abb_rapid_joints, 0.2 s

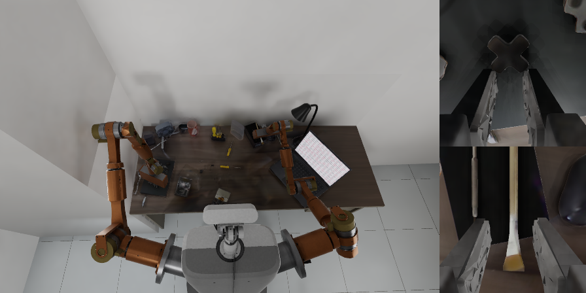R joints 160 -87 -79 -66 3 95 -3, 681 -262 125, 37 6 -93, 17 -98 1, 22. L joints -47 70 88 -118 -130 12 -24, 395 409 56, -13 12 -98, -43 -90 -5, 13. Camera -98 27 1446, 47 -1 -88, -4 -100 -1
T_ROB_R: MoveAbsJ [160.0,-86.8,-78.9,-66.2,2.7,95.1,-2.8], vmax, fine, tool0;
T_ROB_R: g_MoveTo 21.6;
T_ROB_L: MoveAbsJ [-46.5,70.3,88.4,-118.1,-129.6,12.0,-24.4], vmax, fine, tool0;
T_ROB_L: g_MoveTo 12.8;

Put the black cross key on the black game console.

T_ROB_R: MoveAbsJ [159.6,-86.9,-78.9,-66.0,2.5,94.8,-2.5], vmax, fine, tool0;
T_ROB_R: g_MoveTo 22.1;
T_ROB_L: MoveAbsJ [-45.8,70.2,87.9,-117.5,-129.6,12.4,-24.3], vmax, fine, tool0;
T_ROB_L: g_MoveTo 30.5;
